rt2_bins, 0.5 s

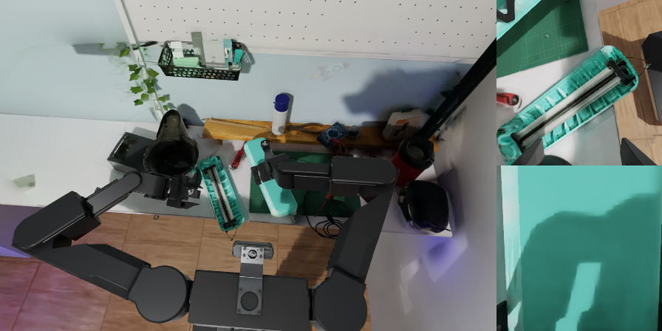R 463 -46 156, 32 12 -94, 40 -92 1, 96. L 323 193 228, 21 -61 -76, -93 13 -35, 51. Camera -86 2 1149, 50 3 -86, 6 -100 0

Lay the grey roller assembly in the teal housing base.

0 138 157 108 128 128 130 41 112 140 148 101 152 168 122
